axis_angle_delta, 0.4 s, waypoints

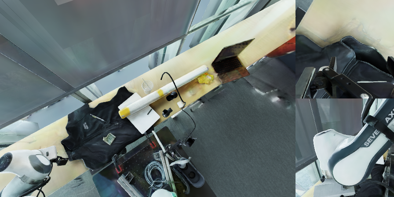R 525 422 112, -7 1 -100, 78 62 -4, 85. Camera 336 -93 986, 27 -18 -94, -51 -86 2

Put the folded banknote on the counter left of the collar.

position: -2.4 -11.1 0.0; rotation: -0.02 0.09 1.00 29.9; gripper: 8.5
